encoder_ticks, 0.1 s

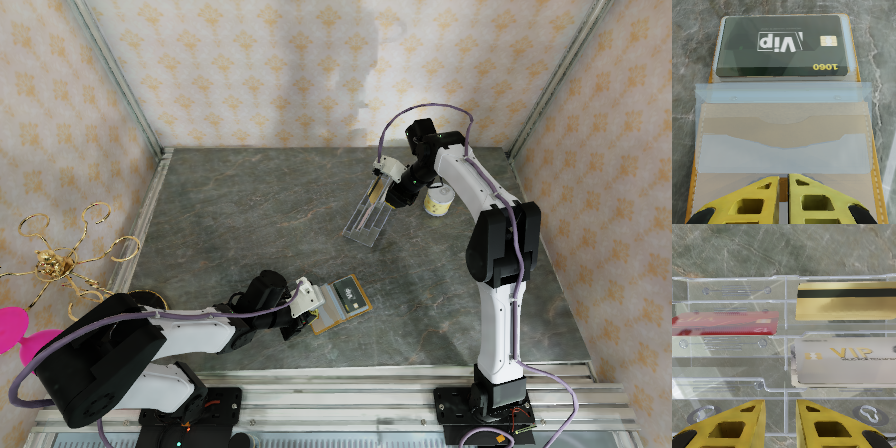R joints 13 129 119 -65 -17 -47, 473 -140 104, 17 35 -92, 89 -46 -1, 12. L joints -38 82 18 21 17 18, 202 57 17, 32 -67 -66, -90 -43 -1, 0. Camera -100 21 829, 56 -2 -83, 0 -100 2
2199,3514,3397,1312,1851,1516,12,1619,2977,2248,2282,2239,2249,0

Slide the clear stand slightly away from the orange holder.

2198,3510,3391,1319,1847,1510,11,1617,2983,2244,2256,2228,2248,0
